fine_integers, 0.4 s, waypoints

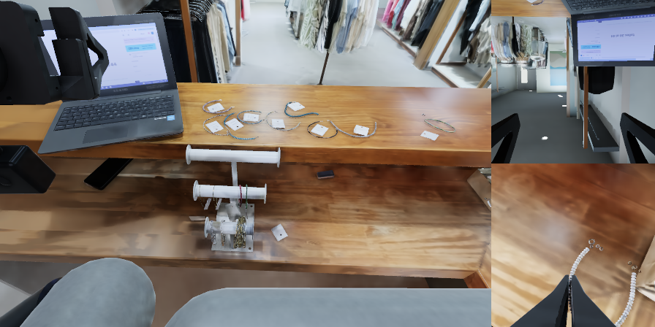R 374 -527 89, 61 29 -74, 43 -90 0, 2. L 319 257 458, 93 0 -37, -1 100 -1, 89. Base. Camera 66 61 560, 70 0 -71, 0 -100 0
37359,-52728,8900,-27191,-6113,-10606,242,31943,25733,45805,-128,19514,-21,8898,0,0,0

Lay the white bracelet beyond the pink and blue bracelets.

37290,-52706,11712,-27194,-6051,-10613,0,31926,25730,48530,-124,19527,4,8898,3,0,14
